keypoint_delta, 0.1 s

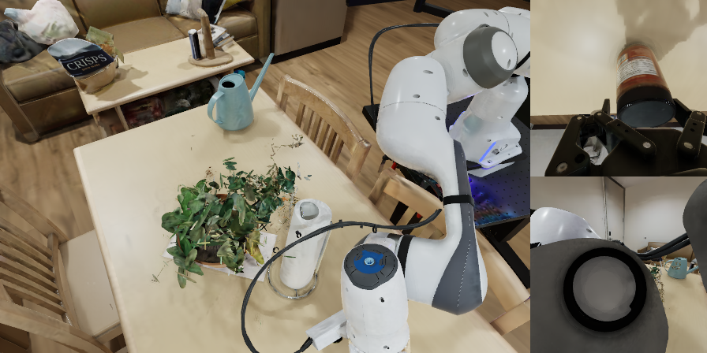R 208 712 58, 20 89 -40, 89 0 46, 87. Camera 816, 0 76 65, 100 1 0

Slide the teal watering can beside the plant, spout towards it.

R496431521497503502504501506
